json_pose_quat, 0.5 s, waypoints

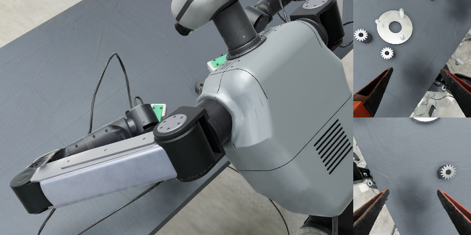R 219 -222 93, 7 29 -95, 91 -41 -6, 88. L 208 92 113, 18 -42 -89, -81 -57 11, 94. Camera -390 706 1218, 43 -49 -76, -75 -66 0
{"right": {"position": [0.219, -0.222, 0.093], "rotation": [0.105, -0.834, -0.531, -0.110], "gripper": 0.088}, "left": {"position": [0.208, 0.092, 0.113], "rotation": [0.152, 0.868, -0.438, 0.179], "gripper": 0.094}}

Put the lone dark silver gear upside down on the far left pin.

{"right": {"position": [0.333, -0.222, 0.081], "rotation": [0.072, -0.759, -0.641, -0.082]}, "left": {"position": [0.352, 0.127, 0.152], "rotation": [0.122, 0.766, -0.611, 0.154]}}
